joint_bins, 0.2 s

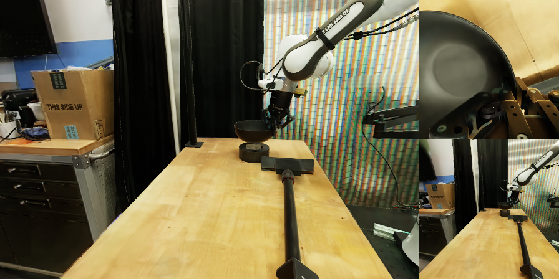R joints 0 -11 -39 -140 -7 140 -99, 400 -311 124, 17 -8 -98, -89 41 -19, 7. Camera 403 530 360, 28 -91 -30, -96 -28 -4

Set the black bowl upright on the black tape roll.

129 128 127 128 128 128 128 1
